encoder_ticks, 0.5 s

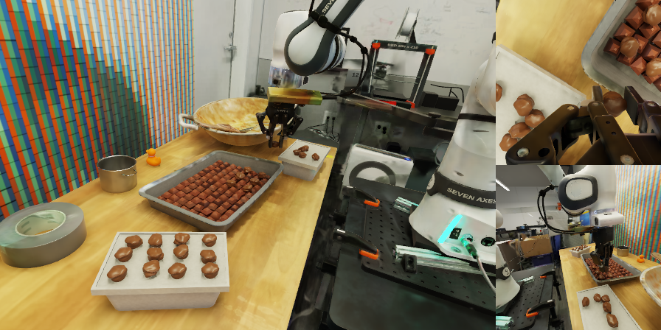R joints -6 4 -3 -146 0 151 49, 452 -73 118, 1 -1 -100, 84 54 0, 24. Camera 213 680 414, 35 -83 -43, -90 -43 9
1984,2098,2009,388,2045,3768,2603,24

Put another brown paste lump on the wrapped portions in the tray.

2053,2196,2048,510,2046,3736,2739,24
